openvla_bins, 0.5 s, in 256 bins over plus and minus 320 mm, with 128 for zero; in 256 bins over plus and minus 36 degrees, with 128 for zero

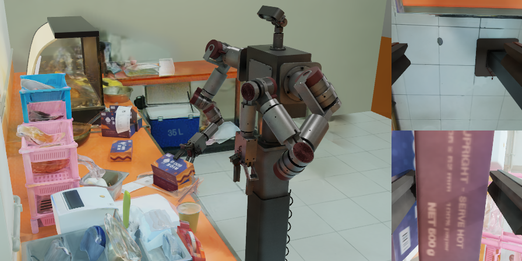R -83 155 1989, -56 56 -61, -19 -80 -56, 62. L 161 201 1518, -3 93 36, -35 -35 87, 82. Camera 932, 0 -94 -34

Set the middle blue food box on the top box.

133 123 135 142 133 116 205 128 128 128 128 128 128 254
